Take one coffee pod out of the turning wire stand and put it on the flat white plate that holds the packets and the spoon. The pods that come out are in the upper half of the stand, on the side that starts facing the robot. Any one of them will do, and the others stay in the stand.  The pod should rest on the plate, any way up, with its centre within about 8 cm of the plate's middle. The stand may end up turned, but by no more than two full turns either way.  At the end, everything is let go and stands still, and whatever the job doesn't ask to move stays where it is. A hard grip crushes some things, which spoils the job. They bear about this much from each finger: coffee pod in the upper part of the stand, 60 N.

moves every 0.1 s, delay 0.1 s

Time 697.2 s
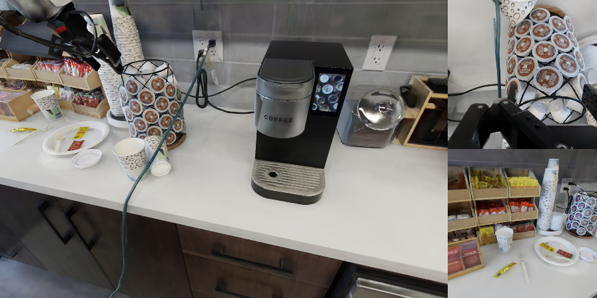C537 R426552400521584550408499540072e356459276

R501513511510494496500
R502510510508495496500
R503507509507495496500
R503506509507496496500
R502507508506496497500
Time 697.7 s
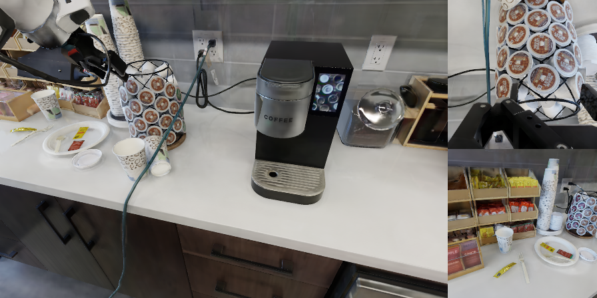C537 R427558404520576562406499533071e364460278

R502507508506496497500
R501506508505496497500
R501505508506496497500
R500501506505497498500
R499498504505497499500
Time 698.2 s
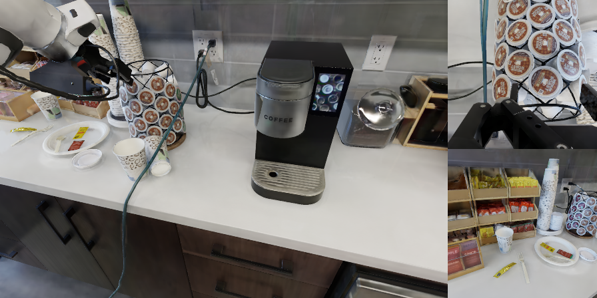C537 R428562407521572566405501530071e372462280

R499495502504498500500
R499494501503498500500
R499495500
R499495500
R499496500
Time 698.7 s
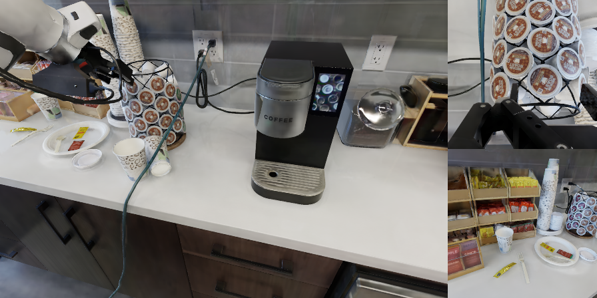C537 R428562408520571568404500528071e376463280

R499498500
hold
hold
hold
hold
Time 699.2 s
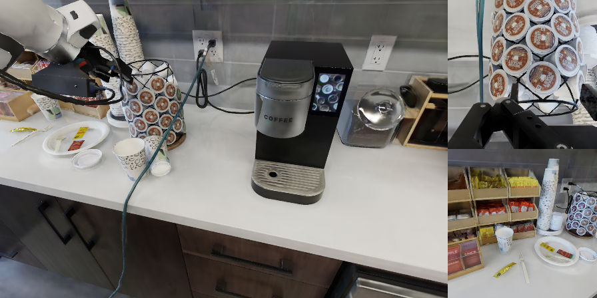C537 R427561408519569569404500527071e378463278

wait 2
R503507508
R504513514
R505516519500501500500
R505510517
R507506517
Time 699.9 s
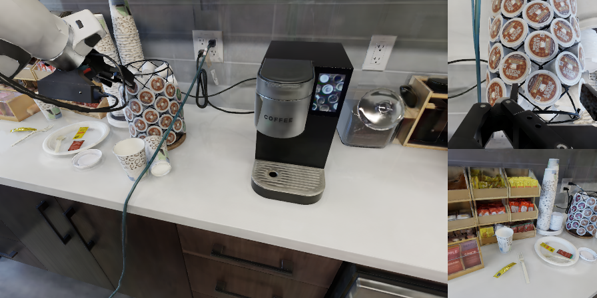C537 R427566410519570569404499528071e381464282

R508503516
R509502515
R508500514
R508499513
R508498513
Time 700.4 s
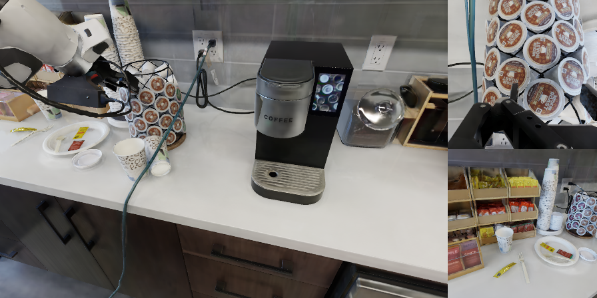C537 R428570414519570568404499528071e385466287

R508497512
R507496512
R507495511
R506493510
R506492508
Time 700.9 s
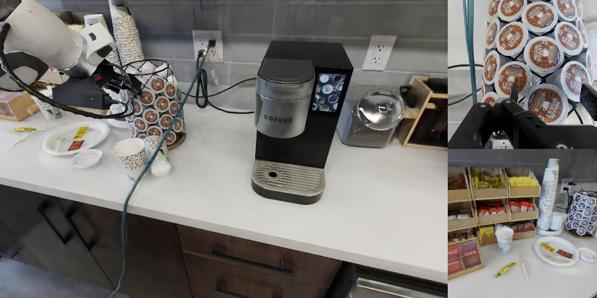C537 R428572415520571568404499529071e386467290

R506491507
R506490507
R506490507
R505491506
R503495504
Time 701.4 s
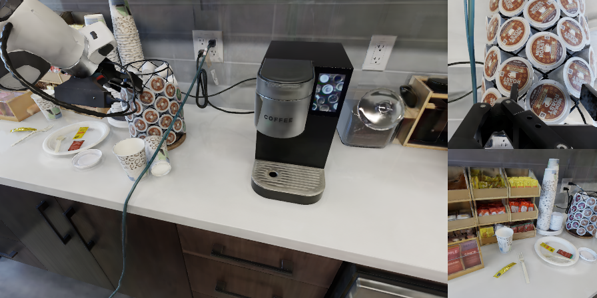C537 R429571417520570569404500528071e387467291

R501498502
hold
hold
hold
hold
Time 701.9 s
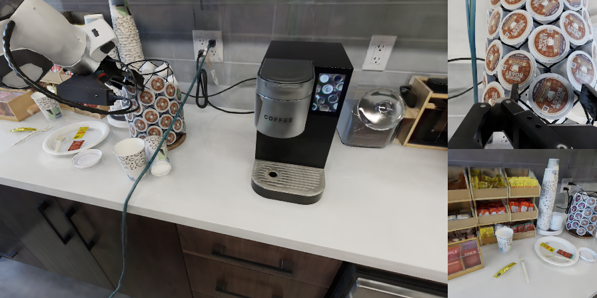C537 R430570417520569569404500528071e387468290

R499500500499501500460
R499501500499501500460
R500501499499501500460
R501500499499501499460
R502500498499501499460
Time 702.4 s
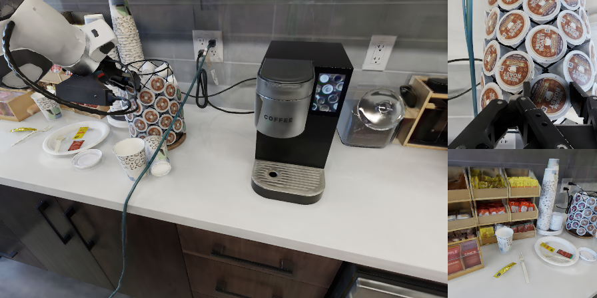C537 R430570418520569569404499528046e387468291

R501500498499500499460
R501500498499500499460
R501500499499500500460
hold
hold
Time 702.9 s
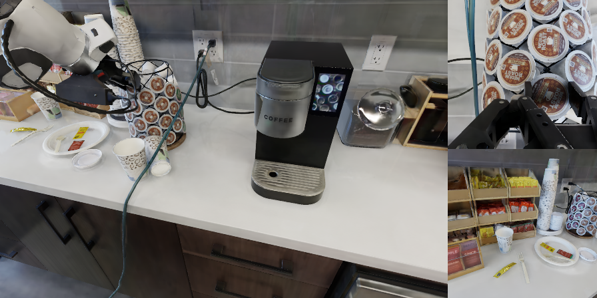C537 R430570418521569569404500529044e387467291

hold
hold
hold
hold
hold
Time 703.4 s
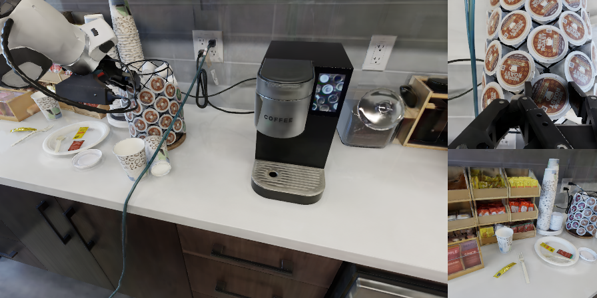C537 R430570418520570569404500528044e386467291

hold
hold
hold
hold
hold
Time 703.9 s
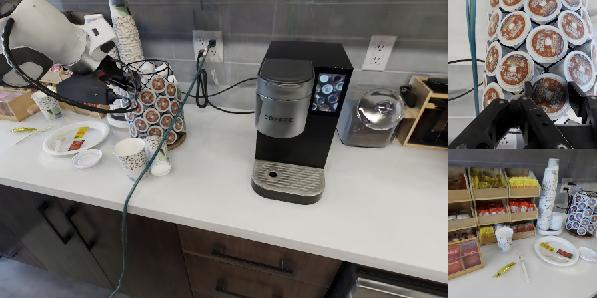C537 R430570417520570569404500529044e386467291

hold
R496499493
R494498485
R491496474
R488496465
R478498464497501501490
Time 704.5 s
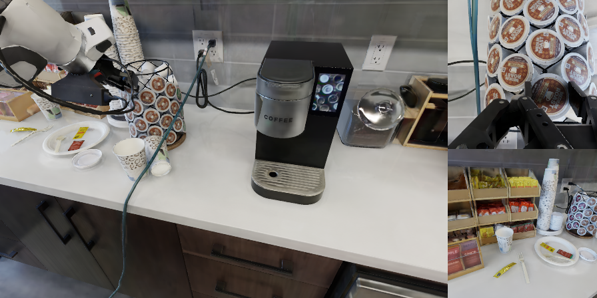C537 R429569414520570569404499529044e384466287

R467501467493501502490
R459507484489502504490
R462511497487503504490e435485522
R469518503486504503490e444490532
R471524508485505503490e453494536
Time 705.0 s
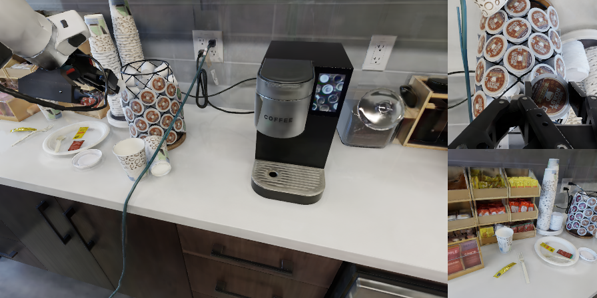C537 R418566406517575564404497529044e370461282

R470526514484505504490
R469523519483505505490
R471518521485505505490
R471514524486505505490
R471512526486505505490
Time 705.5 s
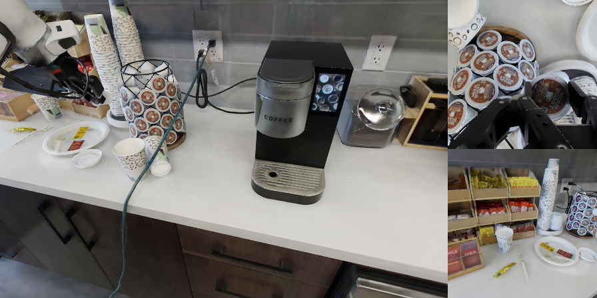C537 R403576411514588546406497534044e358460293

R471510527487504505490
R471511529486504504490
R470513530486504504490
R472514529487504504490
R470516531487504504490
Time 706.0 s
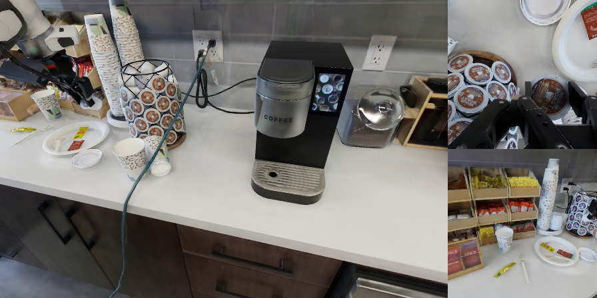C537 R390582417508596527408496540044e358462302

R468518532486503504490
R469518532486503504490
R469520533486503504490
R471522532486503504490
R474522530487503504490
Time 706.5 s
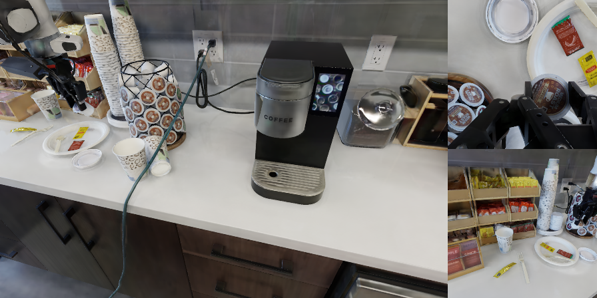C537 R378589425500600507410497544044e360468316

R481516526491503503490
R485516522493503502490
R488514518494502502490
R489512515494502502490
R490510514495502502490
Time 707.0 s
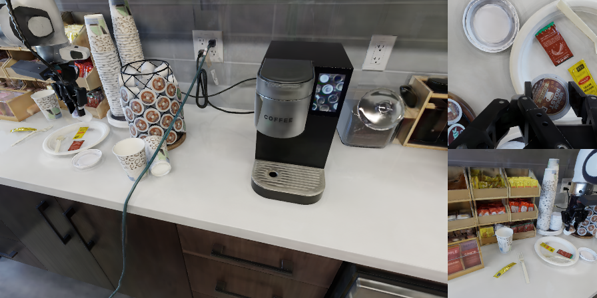C537 R372598430496600494412499547044e361475329

R491508513496502502490
R492507512497502501490
R492505511497502501490
R492505511
R492504511497501500490
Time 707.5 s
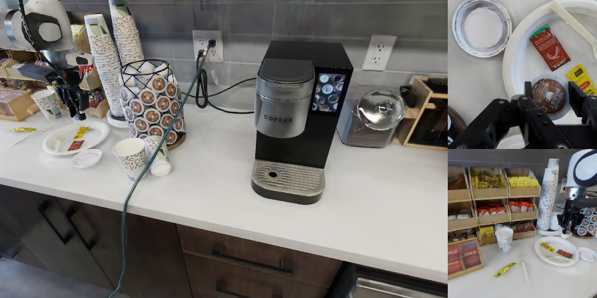C537 R370602432493599488412499548044e362480334

R493503510
R494500509
R495498508
R496496506
R497495506
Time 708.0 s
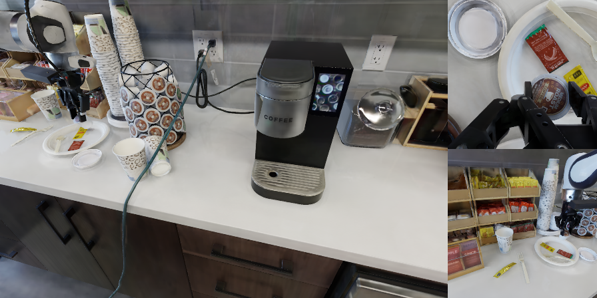C537 R369604433492599485413500548044e362482337

R497495505
R497496504
R499498503
R501499501
R503500500
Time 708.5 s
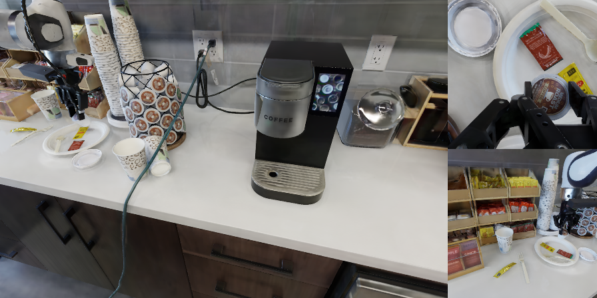C537 R367603434492599486413500549044e362482337

R503500499
R502500499
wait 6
R500511501
R499520502
R498527504
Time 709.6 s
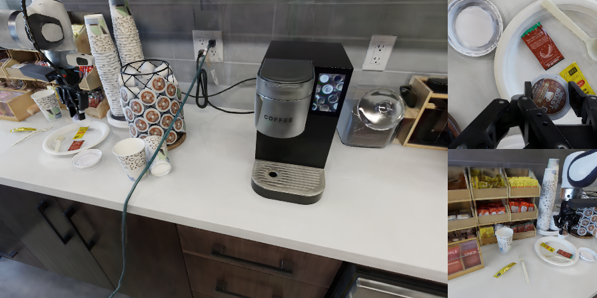C537 R367604434492599486413500549044e362483338

R499524506
R500522507
R501518508
R501515508
R501513508
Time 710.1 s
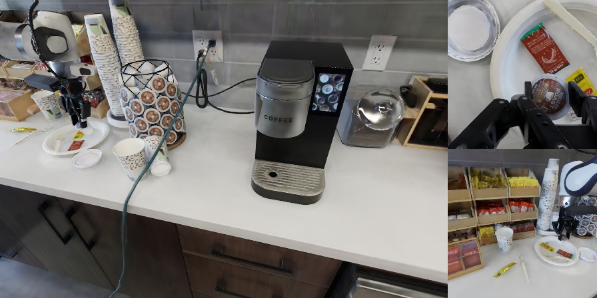C537 R367611434492598484413501549044e362486341

R501510507
R501510507
R501510507
R501511507
R501510506
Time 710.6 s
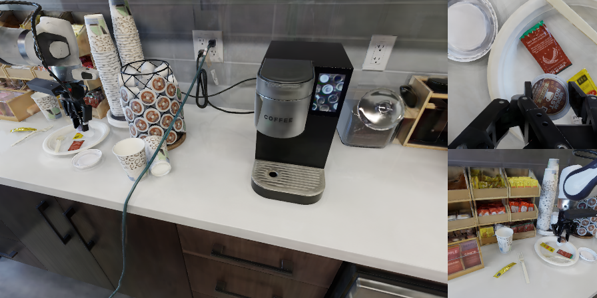C537 R367615434492598484413501549044e362488342

R501508506
R502505506
R502503506
R502502506
R501502505
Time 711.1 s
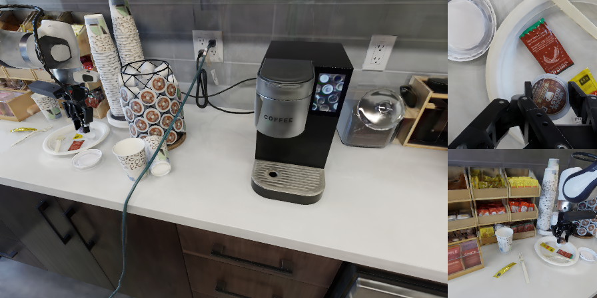C537 R367617434492599485413501549044e362488343

R500502503
R500501502
hold
hold
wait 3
R500500499500500501532
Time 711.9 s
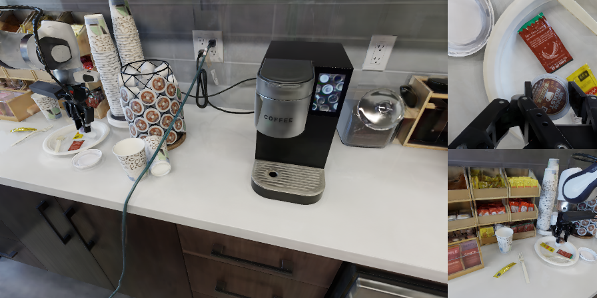C537 R367617436493599486413500549044e362489343

R500500499500500501532
R500499499500500501532
R500499499500500501523
R500496499500500501514
R500492499
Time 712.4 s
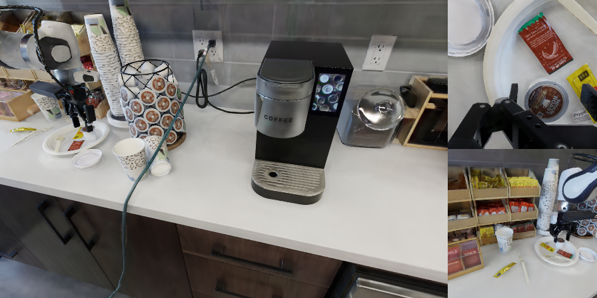C537 R367617436493599486413500549074e362489343

R500480499
R500469497
R498453493
R497440488
R496439485
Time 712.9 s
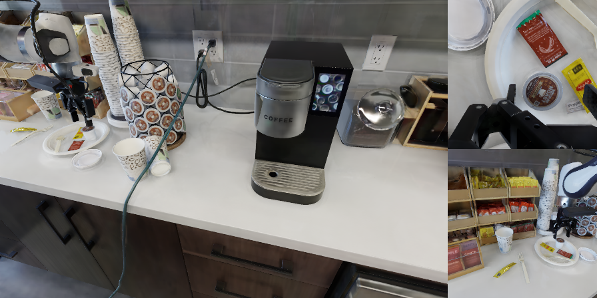C537 R367610437493599487413500549076e362487341

R495442484
R495461484
R495479485
R495492486
R495498487
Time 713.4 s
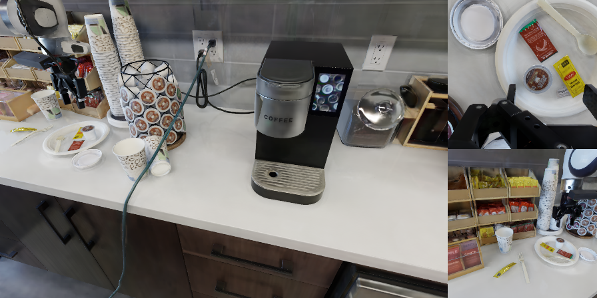C537 R368594436494599488413500548076e361480335

R495498488
R496496491
R497495493
R499495496
R500497498
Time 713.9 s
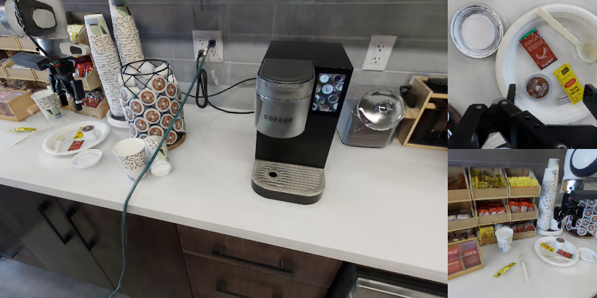C537 R366594433492599486413500549076e360479334

hold
hold
R500502501
R500502502
R500501502
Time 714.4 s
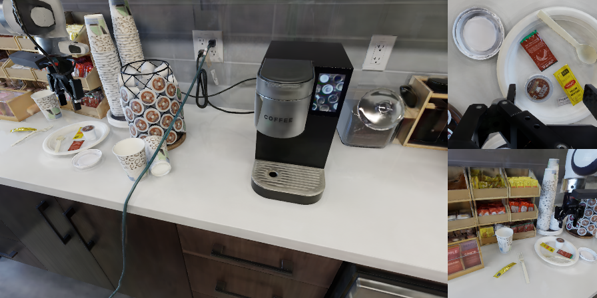C537 R366594433492599486413500549076e360478333

R500501502
R500501502
R500501502
R500501502
R500501502
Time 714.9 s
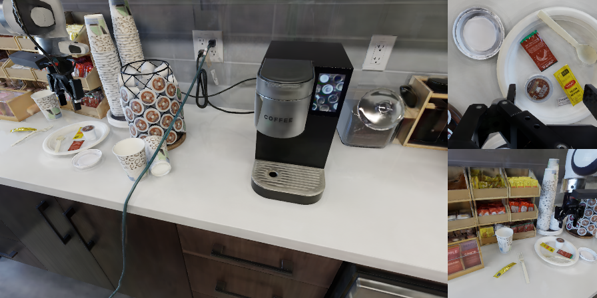C537 R366594433492599486413500549076e360478333

R500501502
R500501502
R500501502
R500501502
R500501502
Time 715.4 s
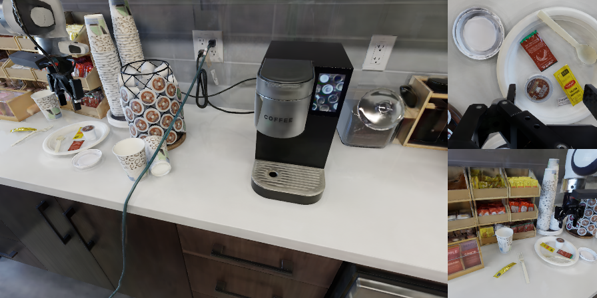C537 R366594433492599486413500549076e360478333

R500501502
R500501502
R500501502
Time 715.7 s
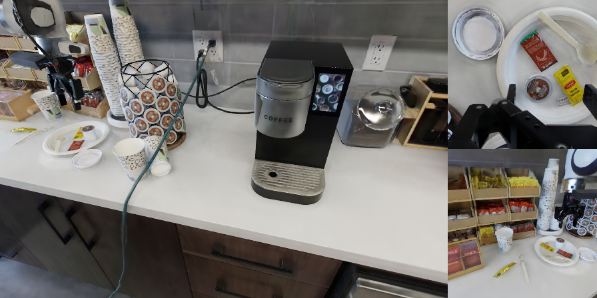C537 R366594433492599486413500549076e360478333

R500501502
R500500502
done
